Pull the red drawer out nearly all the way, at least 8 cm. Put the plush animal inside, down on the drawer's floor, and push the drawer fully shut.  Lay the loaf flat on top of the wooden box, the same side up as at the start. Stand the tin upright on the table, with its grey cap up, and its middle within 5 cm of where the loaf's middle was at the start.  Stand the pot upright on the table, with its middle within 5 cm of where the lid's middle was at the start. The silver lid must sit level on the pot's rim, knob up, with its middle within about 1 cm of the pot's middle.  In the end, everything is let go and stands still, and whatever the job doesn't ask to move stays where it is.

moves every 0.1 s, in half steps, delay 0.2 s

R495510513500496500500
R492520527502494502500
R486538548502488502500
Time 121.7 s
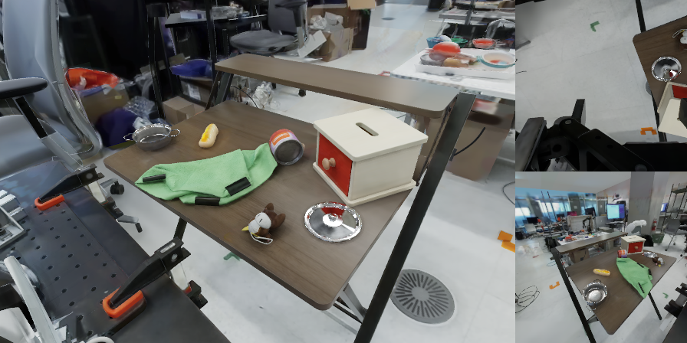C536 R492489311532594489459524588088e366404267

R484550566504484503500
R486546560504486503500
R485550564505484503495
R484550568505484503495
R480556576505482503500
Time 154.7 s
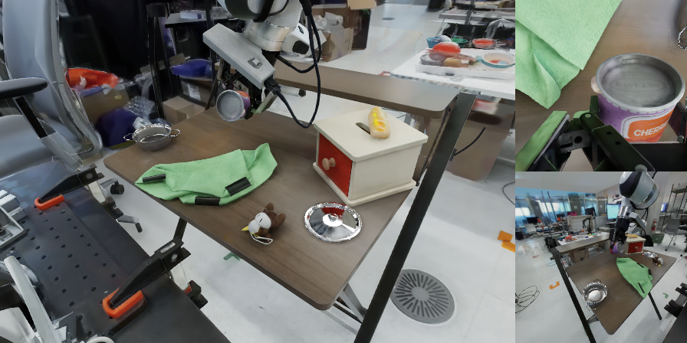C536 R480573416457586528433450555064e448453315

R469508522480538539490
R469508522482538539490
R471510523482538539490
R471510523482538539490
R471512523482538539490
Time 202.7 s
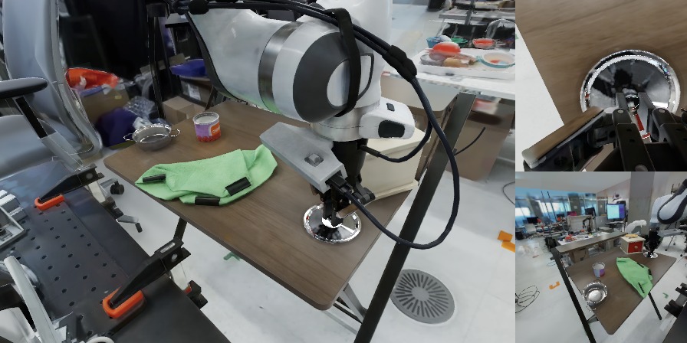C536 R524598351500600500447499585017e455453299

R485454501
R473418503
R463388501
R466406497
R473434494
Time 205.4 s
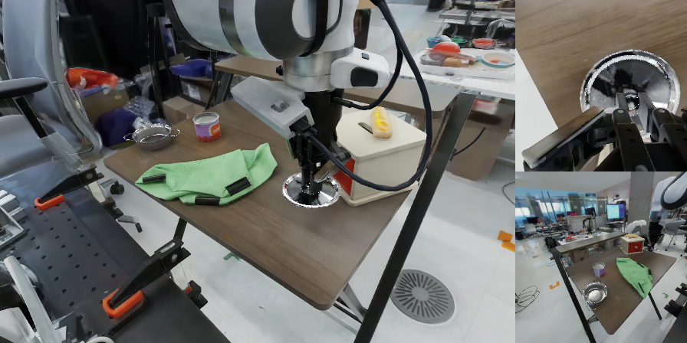C536 R513583358500600501451499587017e447439300

R444484534498508500490
R442484533498510500490
R434484544500512500490
R446486536500508500490
R443486537500508500490
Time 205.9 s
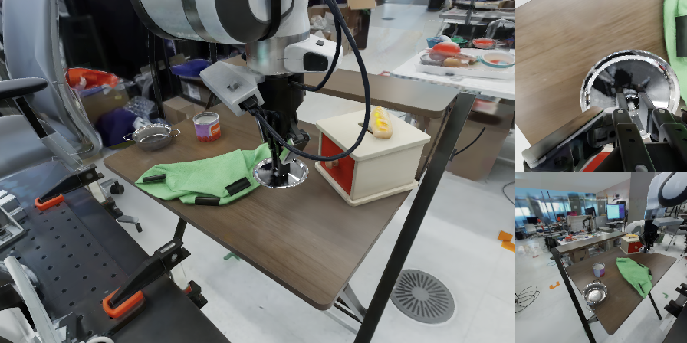C536 R501580367500600500457500590017e442435305

R441486539500510500490
R433486548500512500490
R448488536498510500490
R445488540498508500490
R443488541498510500490
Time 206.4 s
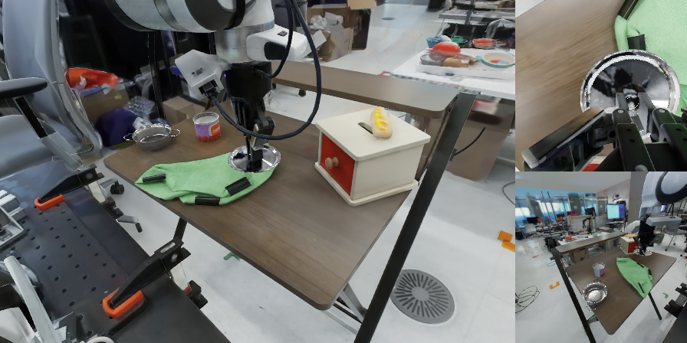C536 R489578377500600500463499593017e437432310

R433488548500512500490
R448490536500508500490
R445490540500508500490
R443490541498510500490
R435492550498512500490
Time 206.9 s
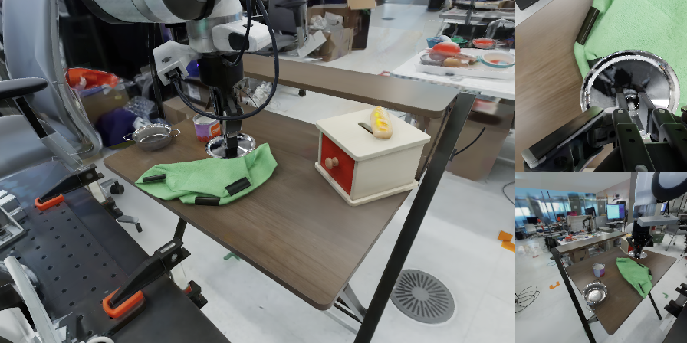C536 R479576385500600500468500595017e432430314

R447494538498508500490
R445494540498508502490
R443494541498510502490
R435494548498512502490
R450494537498508500490
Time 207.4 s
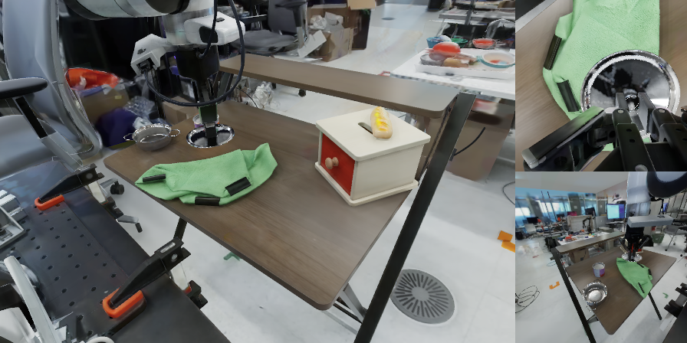C536 R468575394500600501474499597017e428429319

R447494540498508500490
R444494544498510502490
R437496550498512502490
R453498541498508502490
R450498547496508501490
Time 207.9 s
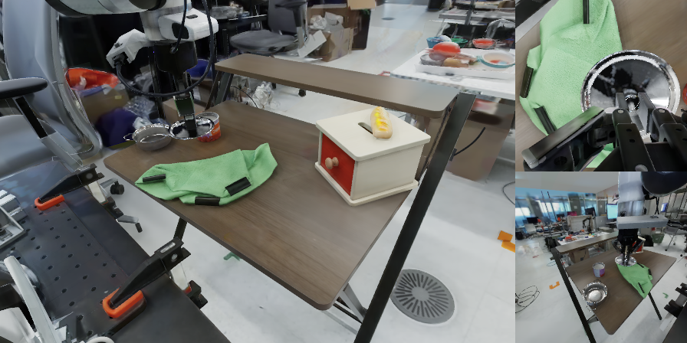C536 R456574403500600502481498598017e423429323

R449498551496510501490
R444500554496510501490
R454502546496508501490
R459506543494508501490
R468508536494508501490
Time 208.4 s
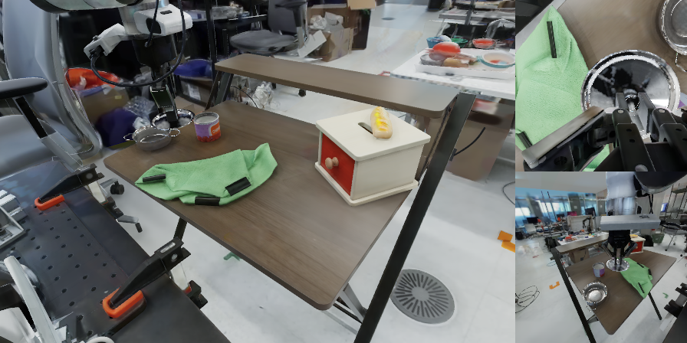C536 R443572412500600502487498599017e418429327

R472510535494506501490
R475514532495504503490
R480516529495504503490
R485516525495504503490
R487516522495504503490
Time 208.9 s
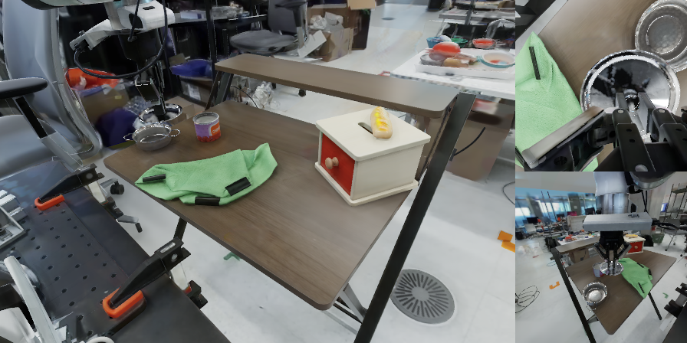C536 R438572416501600502490498599017e415429329

R487514522494502501490
R487514522494502501490
R487514522494502501490
R492514519
R497514514
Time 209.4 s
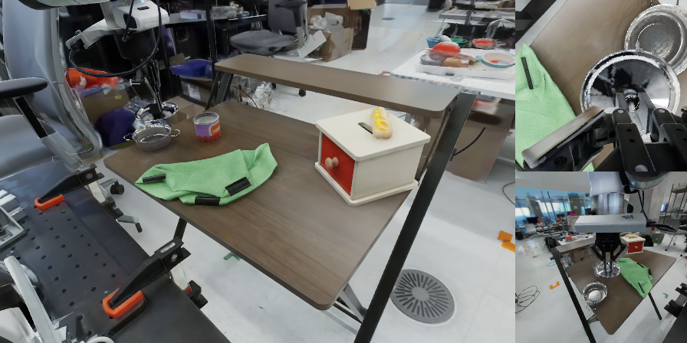C536 R435572419501600502492498600017e414430331

R502514509
R503516507
R503516507
R502514509
R500510508
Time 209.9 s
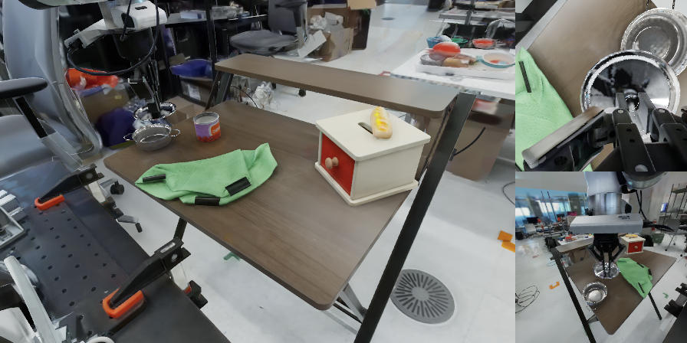C536 R435572420501600501493499600017e413431332

R499506506
hold
hold
R498496498
R498496498
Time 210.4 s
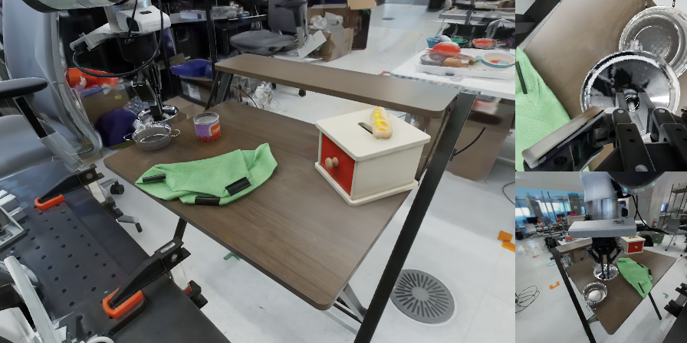C536 R435574421500600500493500600017e414433333

R498496498
R498496498
R501496496
R501496496
R503496496
R503496496
R486506509
R470516525
R453532541
R446544554
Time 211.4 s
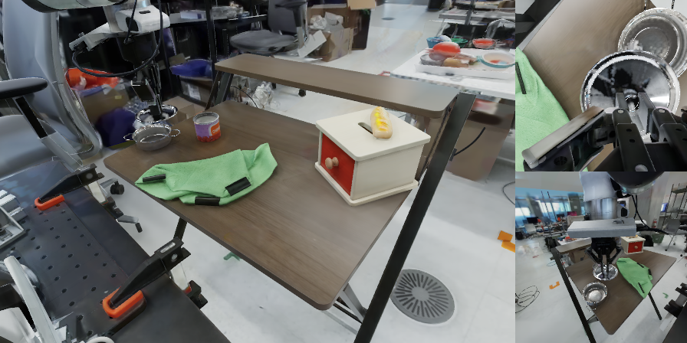C536 R433574422500600500492500600017e414434334

R447552559
R466546546
R485550534
R500552522
R507552518
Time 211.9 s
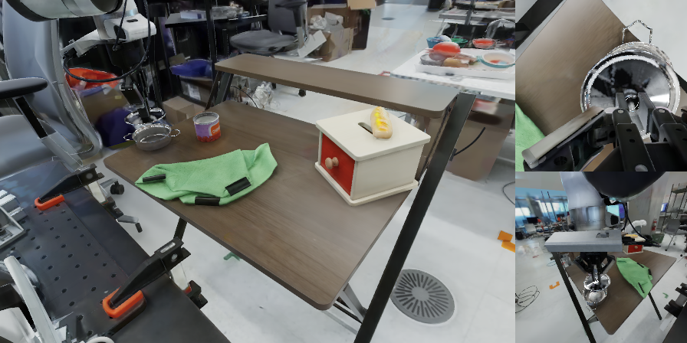C536 R424579428499600500491500600017e412438339

R507550516
R505544517
R503540517
R502536519
R502536519
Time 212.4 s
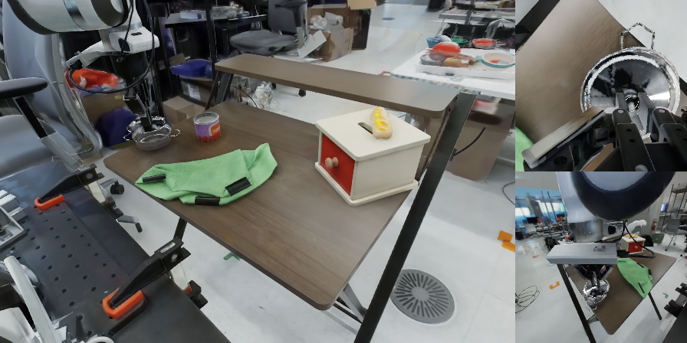C536 R424585429499600498492502600017e412443341

R502536519
R505532517
R505526517505502497490
R505520515505502497490
R505518515505502497490
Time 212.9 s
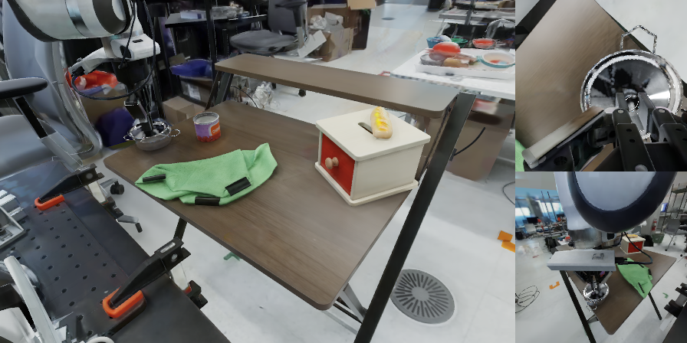C536 R423588429499600498492502600017e412445343

R505516515505502497490
R505516515505502497490
R504516511
R502512509
R501506504
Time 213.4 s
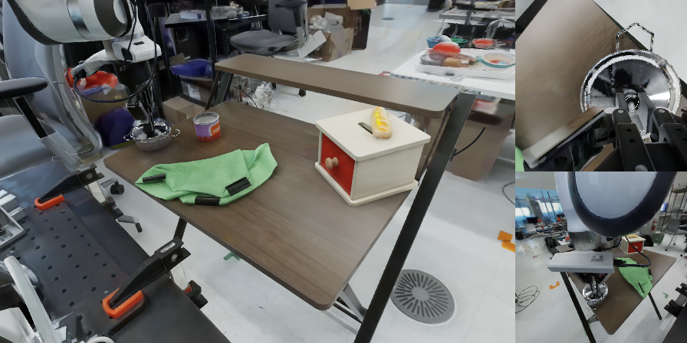C536 R424590431500600499492501600017e412447344

hold
hold
R500496498
hold
R498498498
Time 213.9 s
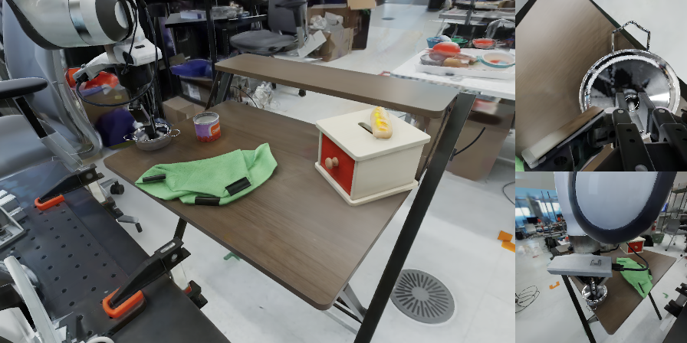C536 R424591431500600500493500600017e412448344

R498498498
R498498498
R498498498
R498498498
R498498498
R498498498500500500517
R498498498500500500517
R498498498500500500517
R498498498500500500508
R498498498
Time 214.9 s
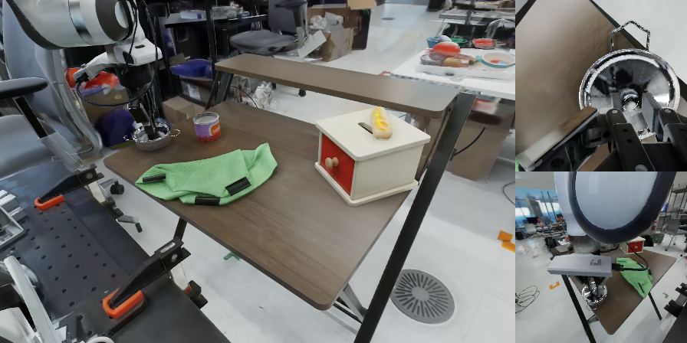C536 R424591431500600500493500600034e412447344

R498498498
R498498498
R498498498
R498498498
R498498498
R499498496
R496472497500500500509
R495444497500500500509
R464446495500500500516
R435458489498502502509
R416478483495502503507
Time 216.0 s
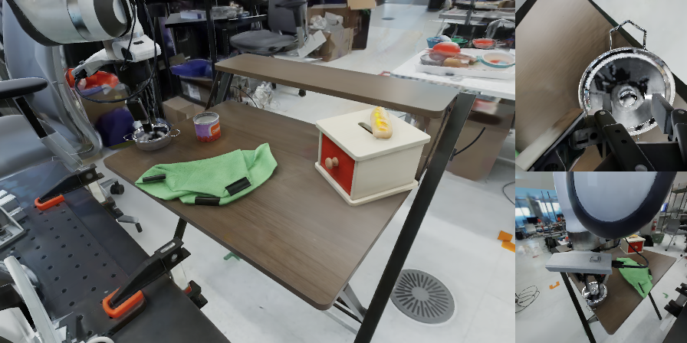C536 R424586432501600501492499600046e410445344

R420510482
R436530485
R455540489
R474538497
R489540504
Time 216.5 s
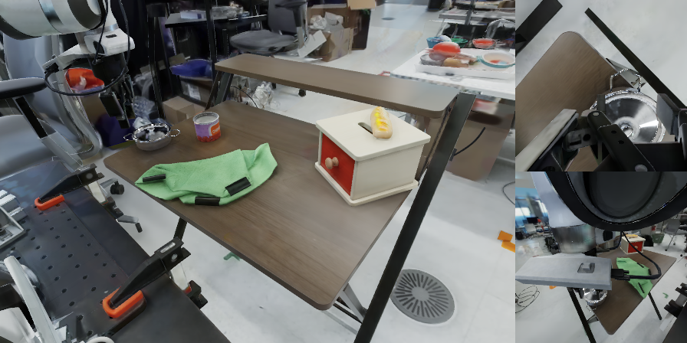C536 R409586430500600499493501600053e406442343

R501542506
R504542509
R506540511
R503538513
R503536515
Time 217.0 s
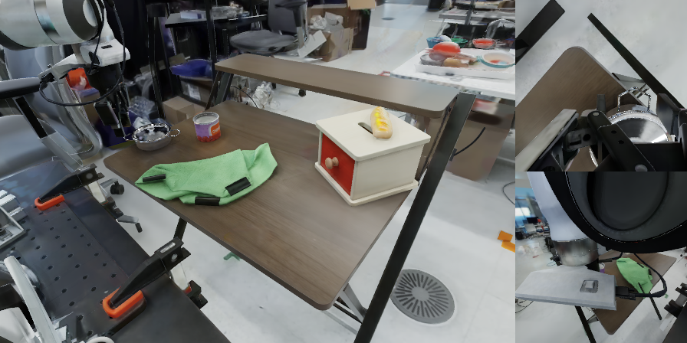C536 R408591428499600499493501600053e405444345

R505536517
R504532519
R506526520
R506522522
R506518522
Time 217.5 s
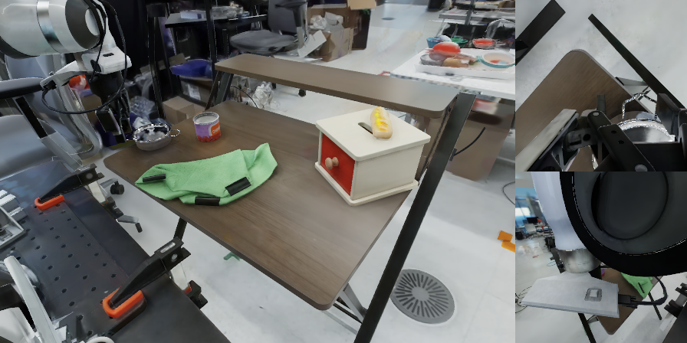C536 R407593427499600499493501600053e405446346

R506518520
R506518520
R505518515
R504514511
R503508507
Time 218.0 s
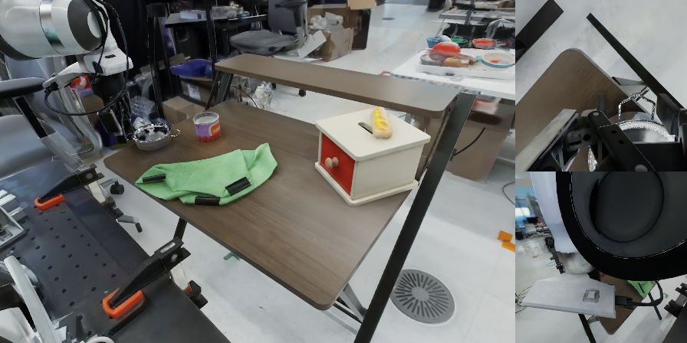C536 R408595429499600499494501600053e405447347

R501502504
hold
R500494498
R501496496
R501496496
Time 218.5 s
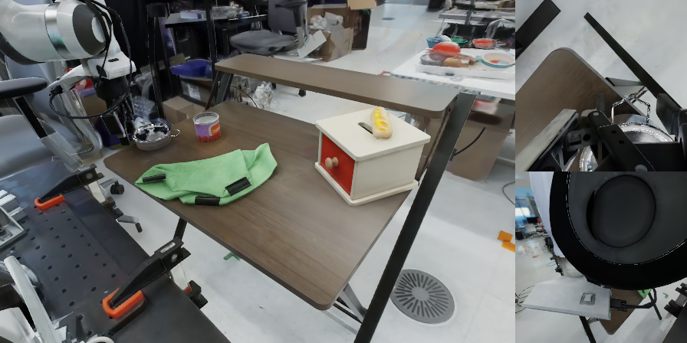C536 R408596431500600500494500600053e405449348

R501496496
R501496496
R501496496
R501496496
R501496496
R501496496500500500460
R499496496500500500460
R499496496500500500460
R499496496500500500462
R499496496500500500464
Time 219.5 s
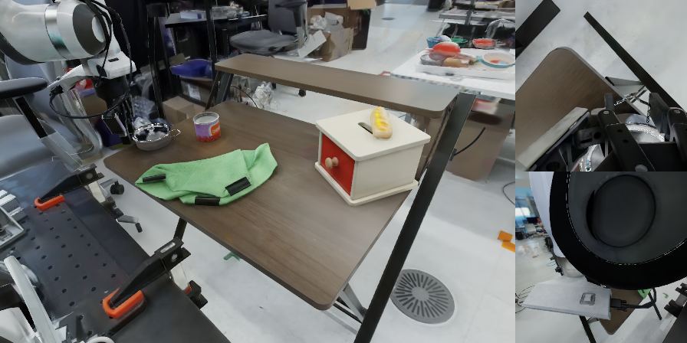C536 R408596431500600500493500600036e405449348

R499496496500500500464
R499496496500500500464
R500496498
hold
hold
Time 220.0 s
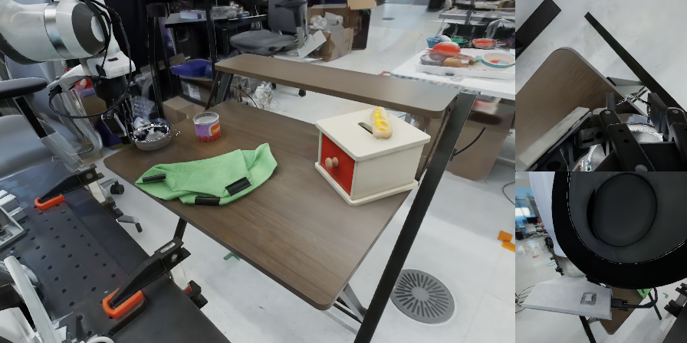C536 R408596430500600499493501600036e405449347

hold
R500484500
R500464500
R500434500
R498410498
R497426493
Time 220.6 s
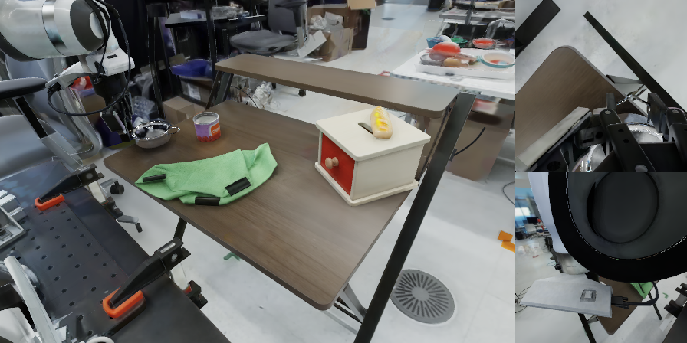C536 R409592431500600501493499600036e405446346

R492450488
R488478487
R488496487495502505490
R487504491497502505490
R489502494497502505490
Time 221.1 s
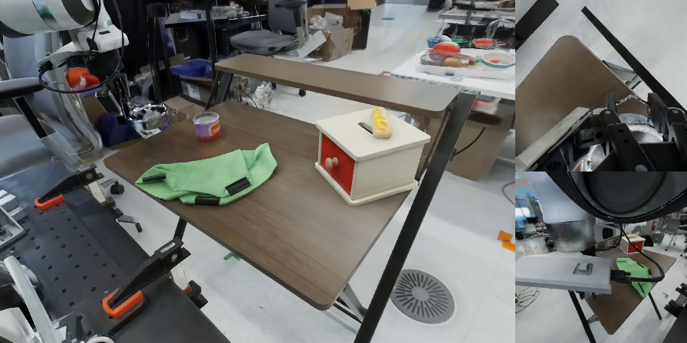C536 R410583430502600501493499600036e404440343

R490500498
R494500501
R497500504
R499500504
R501500504
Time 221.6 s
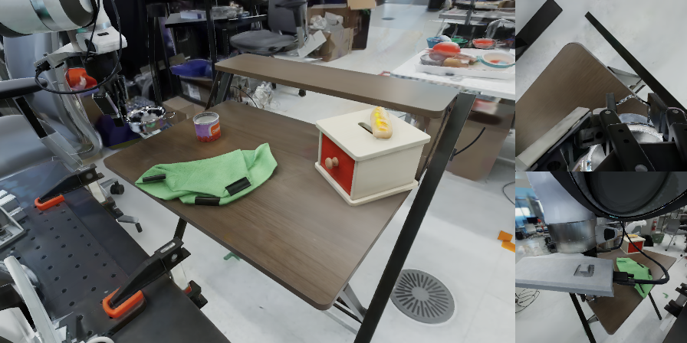C536 R408583429500600500494500600036e404439342

R501500504
R501500504
R501500504
R501500504
hold
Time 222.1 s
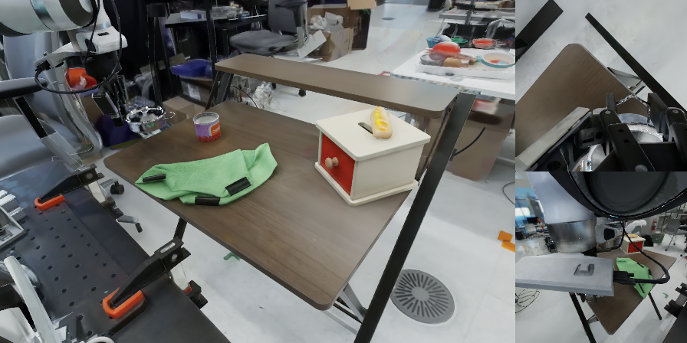C536 R408583430500600500494500600036e404439342

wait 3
R515502489
R531502476
R554502456
R568502438
R571498431
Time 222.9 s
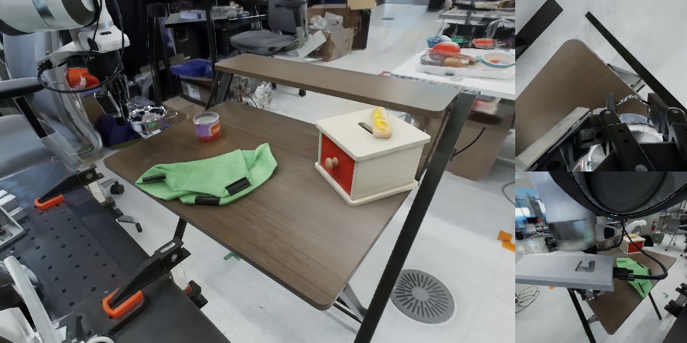C536 R411583429500600500493500600036e406439341

R572492429
R570488427
R571488425
R553488439
R553488439
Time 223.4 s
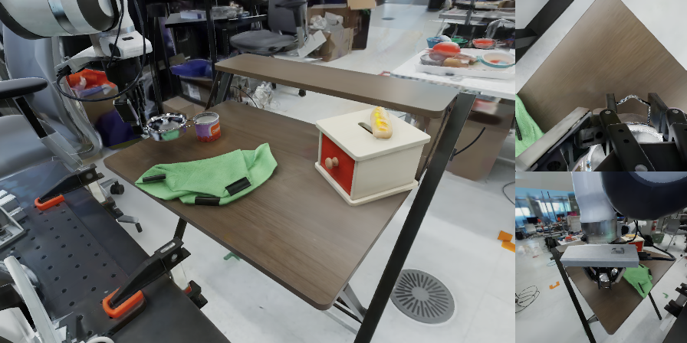C536 R427584416499600498494502600036e413437337

R556488438
R565488432
R553488441
R557488440
R558488438
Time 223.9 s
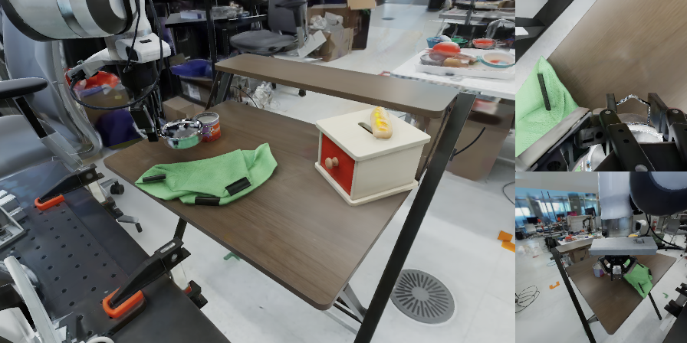C536 R438584407499600498494502600036e417434332

R565488434
R552488443
R555488442
R555488440
R563488433
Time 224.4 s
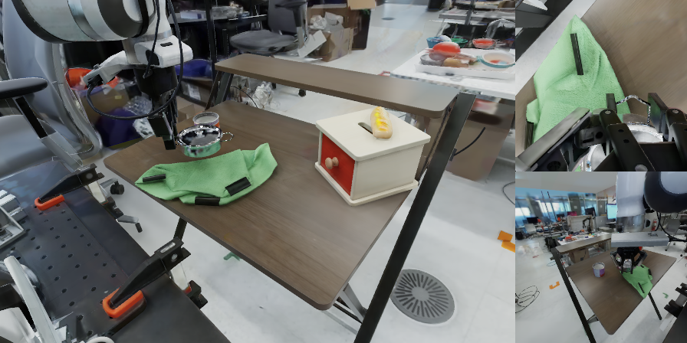C536 R448584398499600498494502600036e422432327

R550490445
R554490444
R557490442
R564488436
R552488447
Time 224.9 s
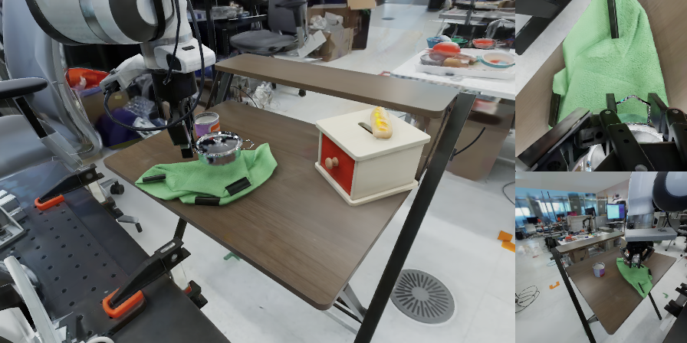C536 R459584388498600498494502600036e426431322

R554488444
R555490442
R562490437
R550490447
R554490446
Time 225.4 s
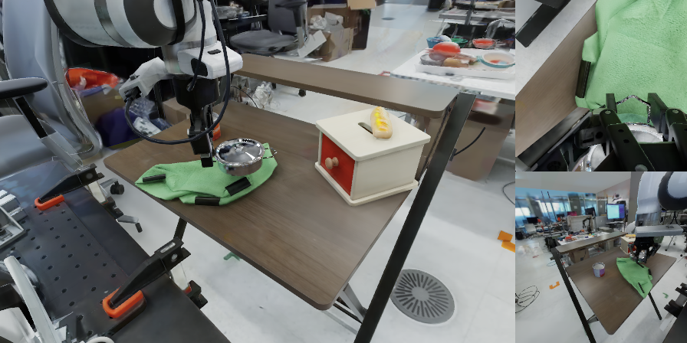C536 R471584378498600498494502600036e430431317

R556490444
R563490439
R553490450
R557492448
R561492449
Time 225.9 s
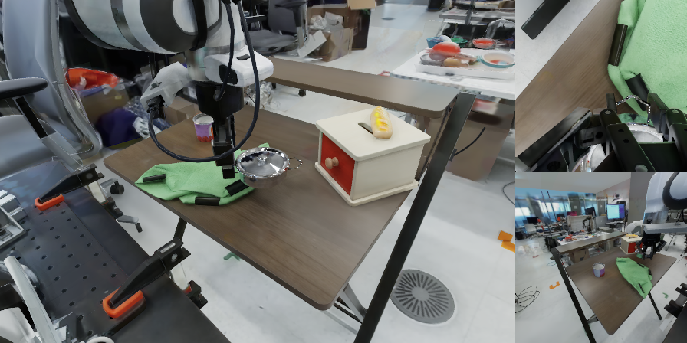C536 R483584367498600499494501600036e435430311

R570494445
R560494455
R563506454
R563520454
R565528452
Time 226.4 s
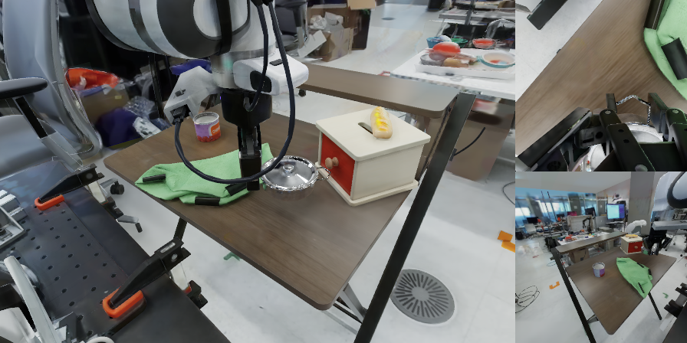C536 R493583358499600500494500600036e438431306

R557532461
R547540471
R537544481
R529546488
R526544491
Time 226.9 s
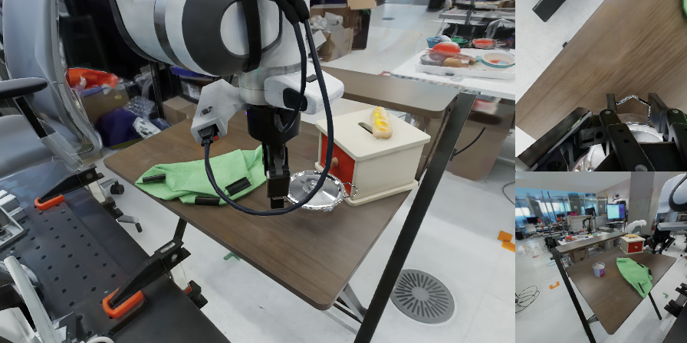C536 R501587350498600499494501600036e442434304

R526538493
R526532495
R526528495503500495490
R524526495503500495490
R524526495503500495490
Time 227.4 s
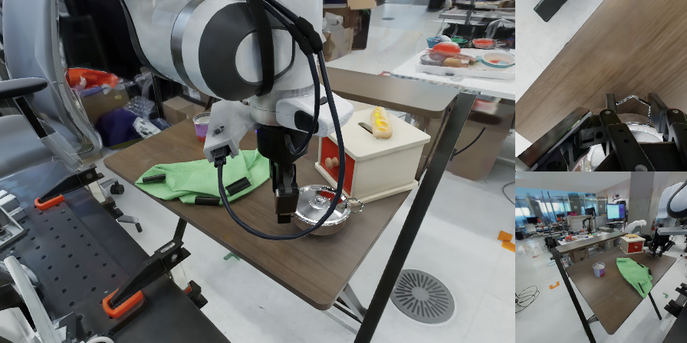C536 R503592349497600499494501600036e445438304

R522524494501498494490
R519520496501498494490
R517514497501498494490
R516510499501500494490
R515508499501500494490
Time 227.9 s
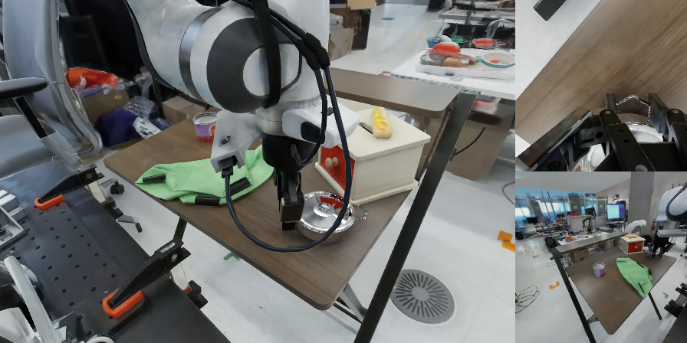C536 R505595348497600499494501600036e447441304

R515508499501500494490
R513508498501500494490
R510508500
R506508501
R504504501
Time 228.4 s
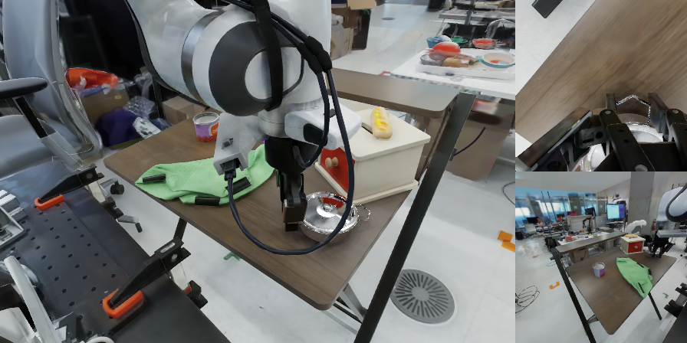C536 R506595348499600500494500600036e447441304

hold
hold
hold
hold
hold
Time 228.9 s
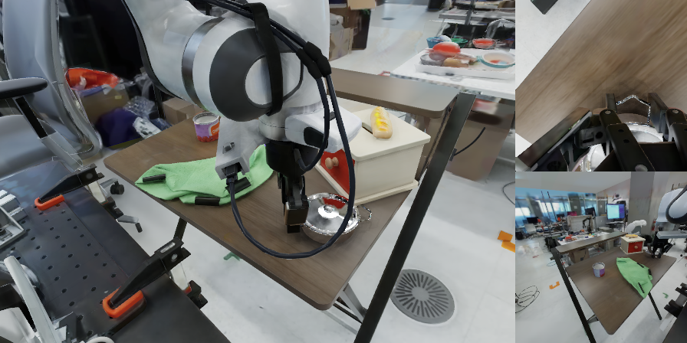C536 R507596348500600500493500600036e448442305

hold
R498498500500502500519
R498498500500500500519
R498498500500500500519
R498498500500500500510
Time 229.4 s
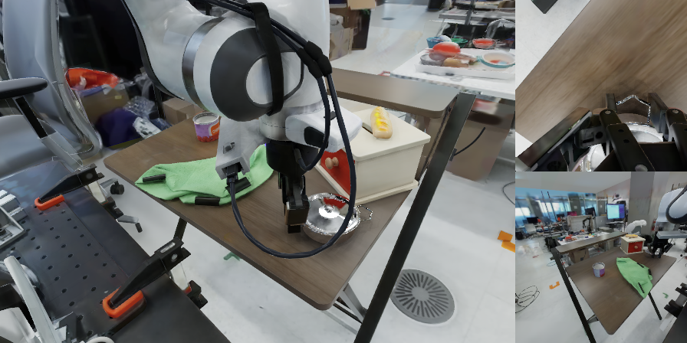C536 R507596348500600500493500600048e447442305

hold
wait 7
R498478500
R498456500
R502422500500500500507
R502398498500500502507
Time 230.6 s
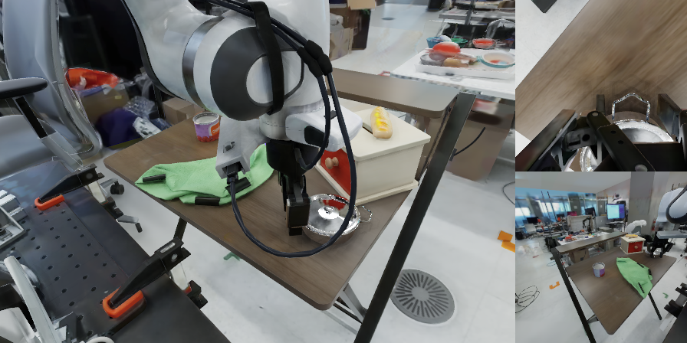C536 R508594348501600500493500600055e446439304

R507382495499500504519
R511378494501500506514
R514382493500500508525
R514386493500500508514
R505422495500498508513
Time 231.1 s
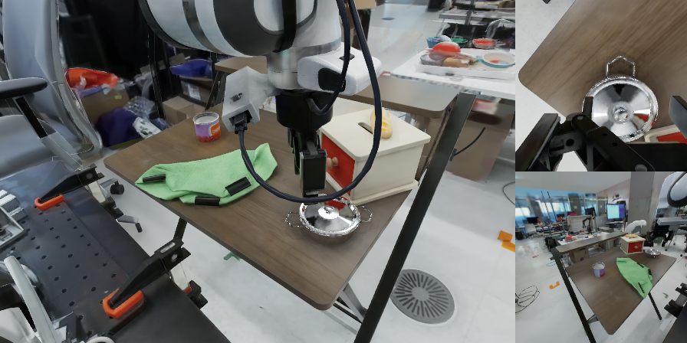C536 R514573349503600499494501600080e441431301

R498456500502498509500
R491486502502496509500
R487502503502496509500
R487504503502498509500
R489504504502498509500
